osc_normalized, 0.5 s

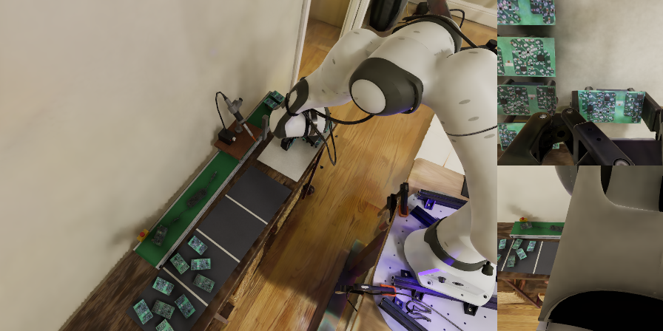R 532 -237 25, 8 -1 -100, 3 100 0, 61. Camera 311 430 993, 27 -43 -86, -85 -53 0

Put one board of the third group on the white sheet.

[0.001, 0.001, -0.003, 0.000, 0.000, 0.000, 0.39]
